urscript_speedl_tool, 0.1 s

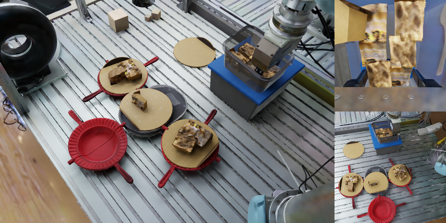R 298 575 568, 0 100 1, 75 -1 67, 79. Camera 729, 2 81 59, 100 -2 0

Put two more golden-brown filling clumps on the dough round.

speedl(in_tool([0.001, 0.001, 0.007, 0.00, 0.00, 0.00]), a=5)
rq_move(67)
